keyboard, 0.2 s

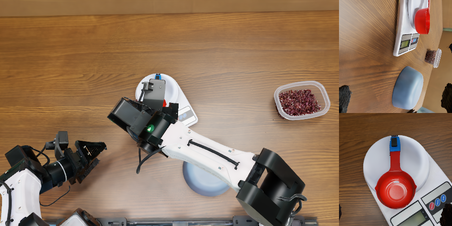R -63 756 293, 0 75 67, 100 6 -6, 88. L -220 791 161, 69 51 51, 41 -86 31, 85. Camera 904, -2 94 34, 100 2 0

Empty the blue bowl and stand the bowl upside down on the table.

R> r5 s2 i1 j1
